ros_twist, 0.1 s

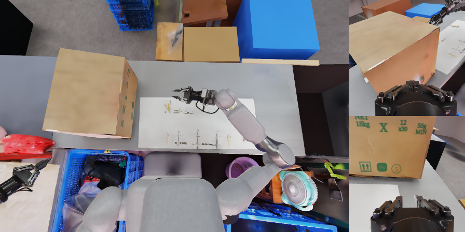R 513 -8 131, 26 86 -44, 96 -18 21, 25. L 162 496 310, 65 -50 -57, -68 -72 -15, 0. Camera 154 -24 1081, 24 1 -97, -1 -100 -1

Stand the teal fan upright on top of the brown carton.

right_twist: {linear: {x: -0.056, y: -0.315, z: 0.081}, angular: {x: -0.43, y: -0.47, z: -0.29}}
right_gripper: {position: 0.024}
left_twist: {linear: {x: 0.000, y: 0.000, z: 0.000}, angular: {x: 0.00, y: 0.00, z: 0.00}}
left_gripper: {position: 0.000}
